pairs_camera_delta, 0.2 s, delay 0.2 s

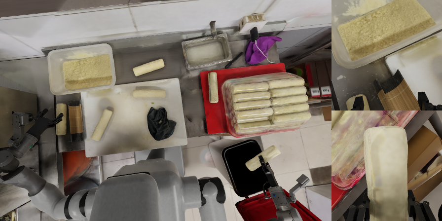R 511 256 831, -3 -76 65, 71 44 55, 45. L -546 12 768, 22 -71 67, 96 27 -3, 72. Camera 952, 0 -9 -100

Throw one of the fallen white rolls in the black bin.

R: position x=+23 y=+33 z=+51 rotation rx=-5.6 ry=+1.0 rz=+4.6 grip=-4
